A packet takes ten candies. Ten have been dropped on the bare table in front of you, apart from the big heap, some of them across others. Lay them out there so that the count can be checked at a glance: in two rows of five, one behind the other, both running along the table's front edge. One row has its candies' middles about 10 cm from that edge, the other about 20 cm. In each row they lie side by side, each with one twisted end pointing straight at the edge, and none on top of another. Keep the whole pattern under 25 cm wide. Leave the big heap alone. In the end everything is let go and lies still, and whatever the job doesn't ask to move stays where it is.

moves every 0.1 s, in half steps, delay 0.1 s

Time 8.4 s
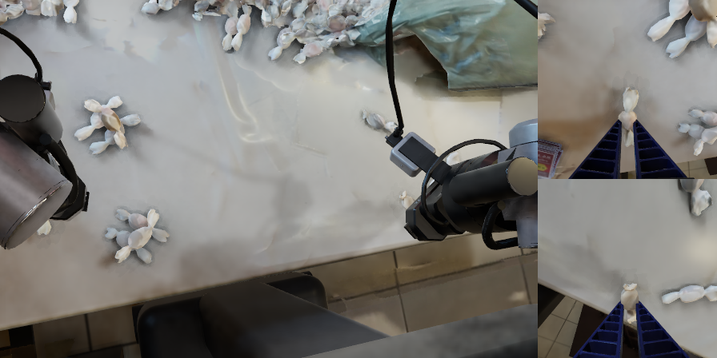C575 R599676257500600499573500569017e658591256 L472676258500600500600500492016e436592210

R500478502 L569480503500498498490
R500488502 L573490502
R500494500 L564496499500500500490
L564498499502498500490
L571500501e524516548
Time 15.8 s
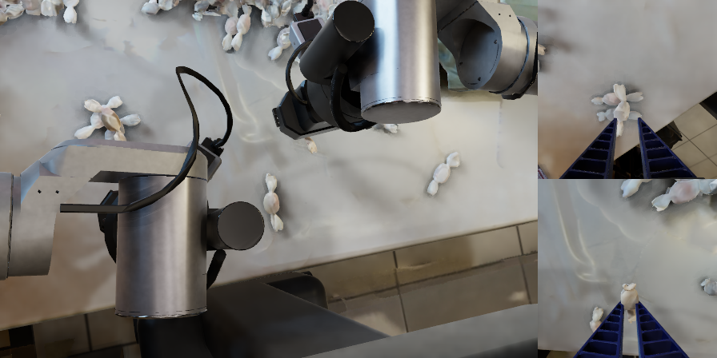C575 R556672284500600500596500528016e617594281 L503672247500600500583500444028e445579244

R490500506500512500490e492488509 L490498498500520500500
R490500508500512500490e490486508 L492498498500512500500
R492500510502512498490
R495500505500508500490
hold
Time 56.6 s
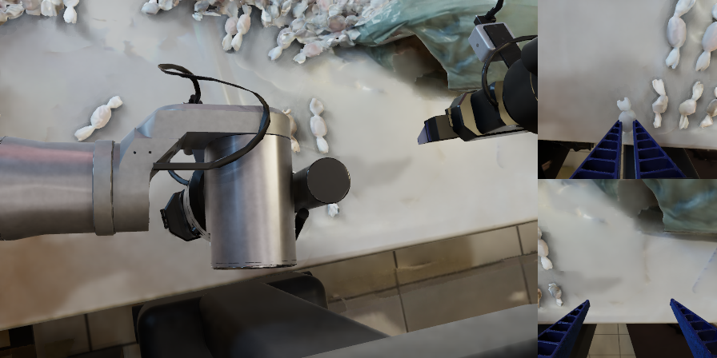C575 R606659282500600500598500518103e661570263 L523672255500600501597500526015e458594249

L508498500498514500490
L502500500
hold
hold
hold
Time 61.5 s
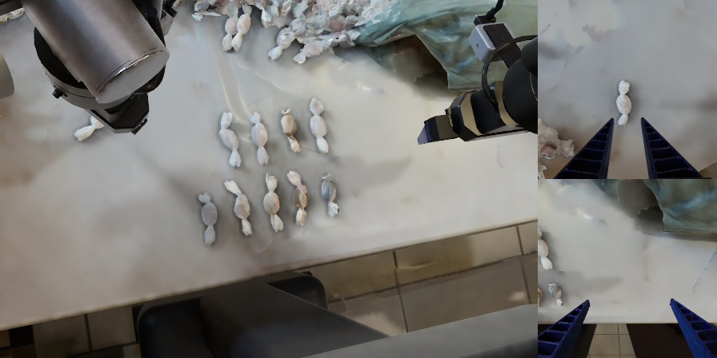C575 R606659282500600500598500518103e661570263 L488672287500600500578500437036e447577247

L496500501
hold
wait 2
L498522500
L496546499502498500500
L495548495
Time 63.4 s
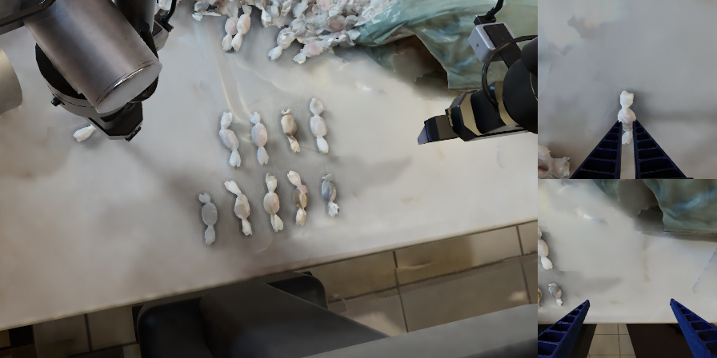C575 R606659282500600500598500518103e661570263 L487679287500600499577500436015e449581248

L538460496502480500490
L555476489500480500490
L566486488500480500490
L562494487500480498490e524526513
L554496489502480498490e521526509
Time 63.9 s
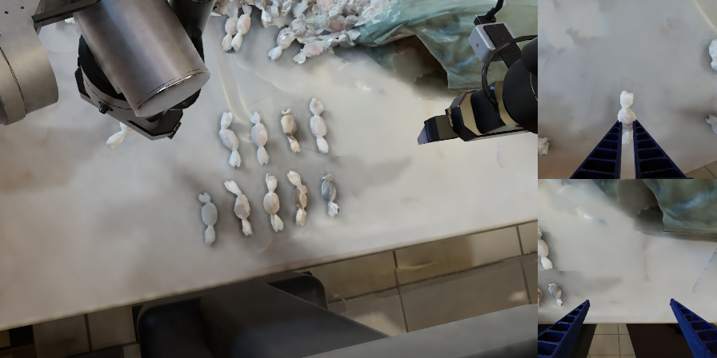C575 R606659282500600500598500518103e661570263 L498672284499600500588500452015e451580251

L548500488500478500490
L545498489500478500490
L538498494500478500490
L536496493500480500490
L529496496502478500490
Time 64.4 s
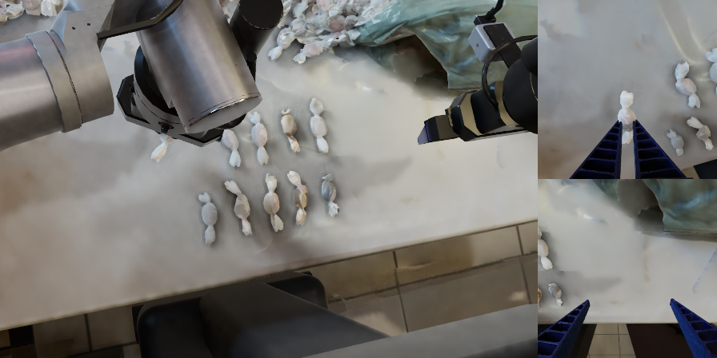C575 R606659282500600500598500518103e661570263 L510672281499600499596500472015e457585253

L525496497502478498490
L521498496500480498490
L519500496500478500490
L517500498500478500490
L515500497500480500490
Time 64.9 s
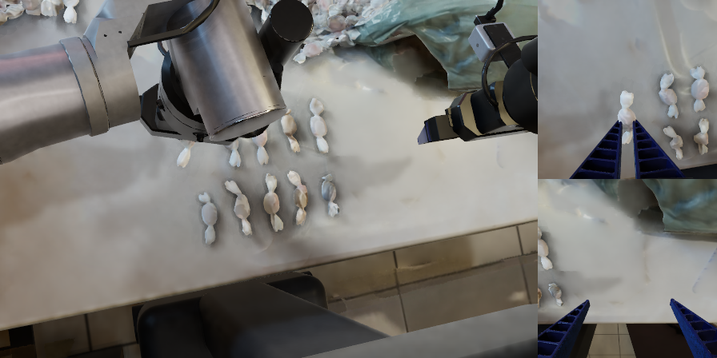C575 R606659282500600500598500518103e661570263 L516672280500600500600500493015e460588255

L508500500500486500490
L508498500500486500490
L509498498500480500490
L511500498500478500490e505518495
L511500496500478500490e507518495
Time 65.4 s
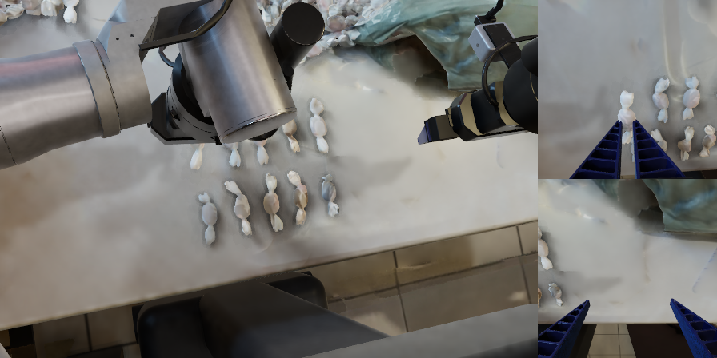C575 R606659282500600500598500518103e661570263 L518672280500600500599500510015e461590255

L509500498500486500490
hold
hold
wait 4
L500520500
L500542500
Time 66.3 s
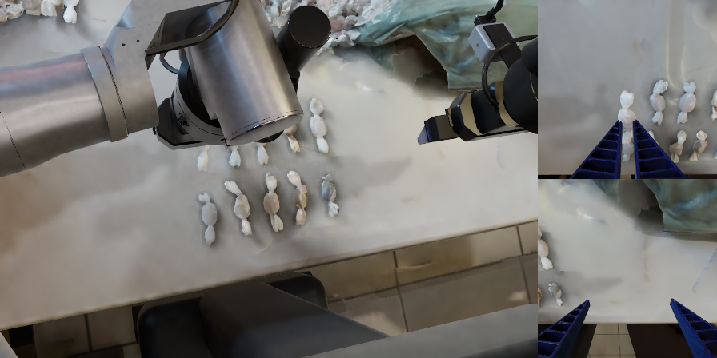C575 R606659282500600500598500518103e661570263 L520673280500600500598500518015e463592254

L497546495
L499536496
L498522498
L498514498
L498506500500502500515
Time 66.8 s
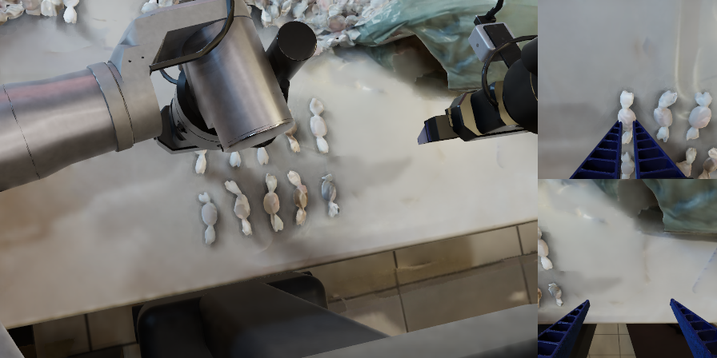C575 R606659282500600500598500518103e661570263 L520681279500600500598500518015e464595253

L500504498500502500515
L500502498500500500511
hold
hold
hold
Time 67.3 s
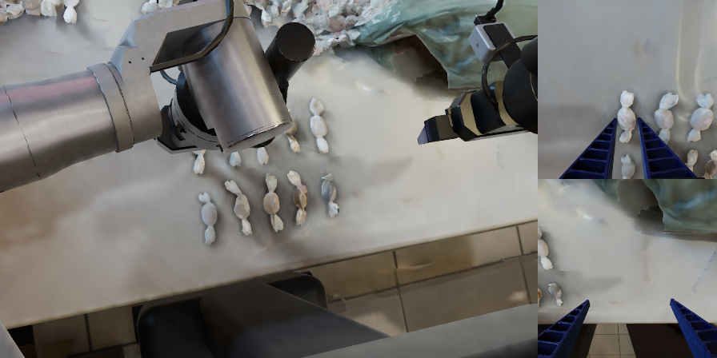C575 R606659282500600500598500518103e661570263 L520681279500600500598500518028e463595253

hold
L500478498
L500456500
L480454496502500498540
L462464486502500498540
L447474472500500500540
L443478469500500500540
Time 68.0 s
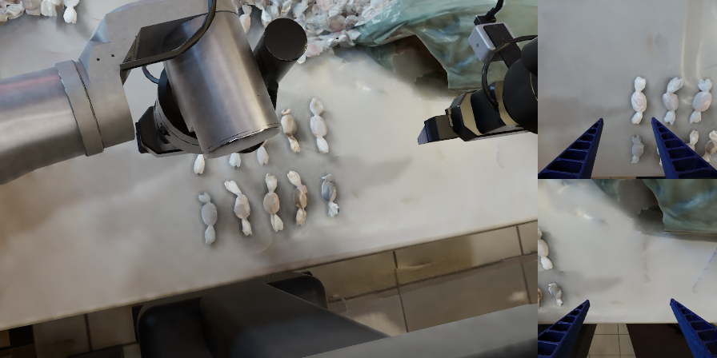C575 R606659282500600500598500518103e661570263 L514673277500600501598500518068e457591250

L458486477500500500529
L460482477500500500512e464490466
L449474473e456482458
L447476472
L458480477
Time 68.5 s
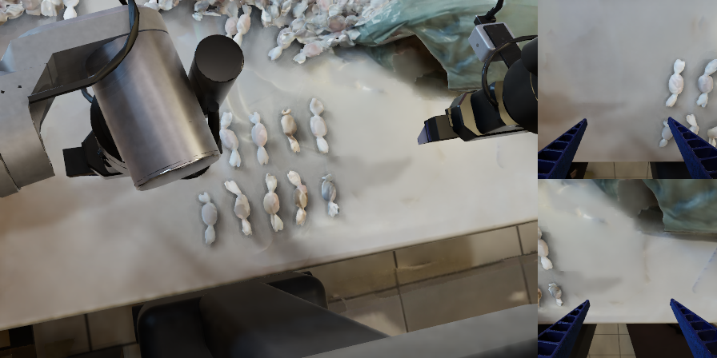C575 R606659282500600500598500518103e661570263 L501668270499600500598501518103e446586241

L463482480
L465482482
L468484485
L470486485
L476488487
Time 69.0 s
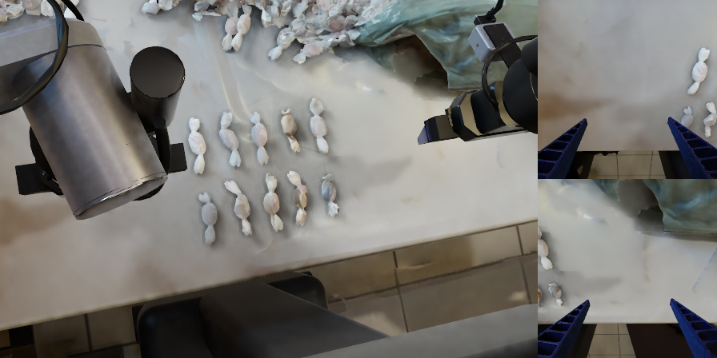C575 R606659282500600500598500518103e661570263 L491663264500600500598500518103e438579233

L480488489
L481490492
L483492492
L485492493
L487494493
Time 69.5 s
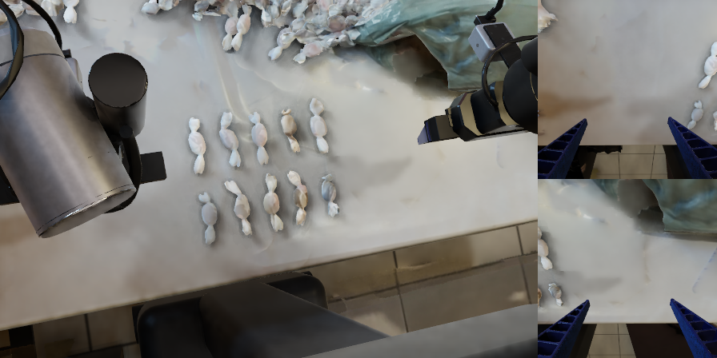C575 R606659282500600500598500518103e661570263 L486661262500600500598500518103e435574229

L493496496
L495496497
L493494496
L489494496
L489494496
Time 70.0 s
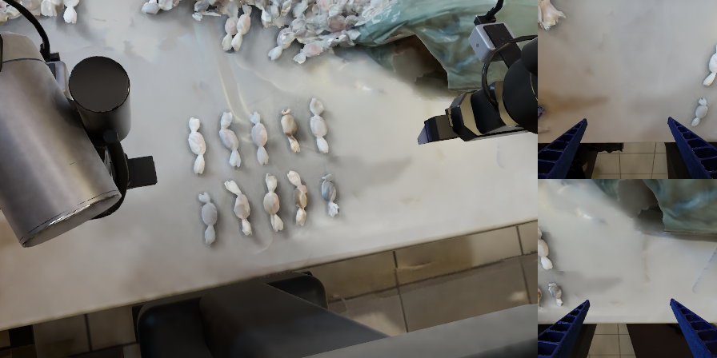C575 R606659282500600500598500518103e661570263 L484660260500600500598500518103e433572226

L494496499
hold
hold
hold
hold
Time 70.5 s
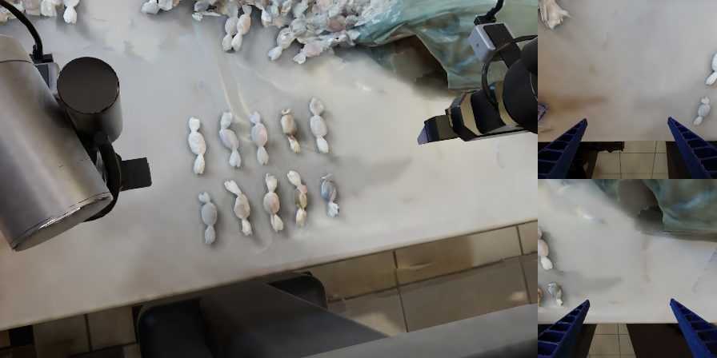C575 R606659282500600500598500518103e661570263 L483660260500600500598500518103e433571225

hold
hold
hold
hold
hold
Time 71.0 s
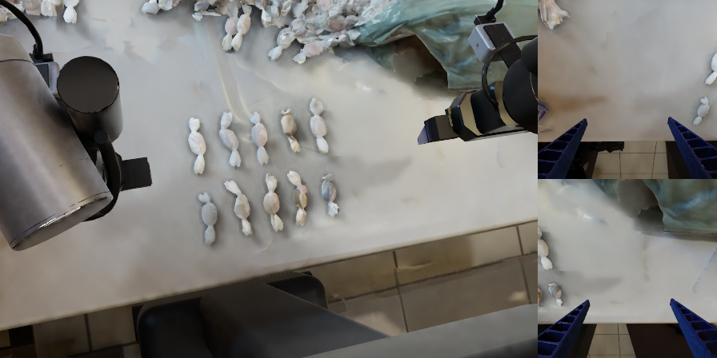C575 R606659282500600500598500518103e661570263 L483660260500600500598500518103e433571225

hold
hold
hold
hold
hold
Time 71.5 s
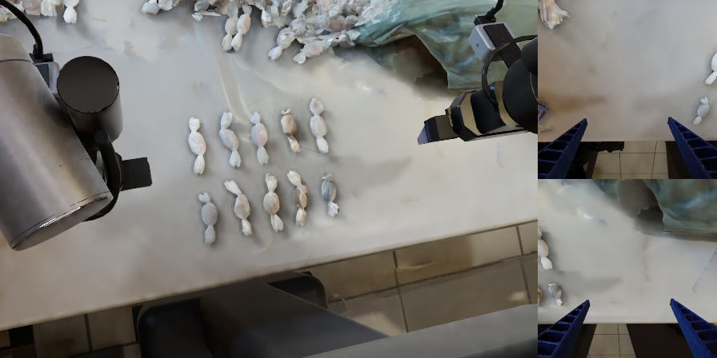C575 R606659282500600500598500518103e661570263 L483660260500600500598500518103e433571225

done
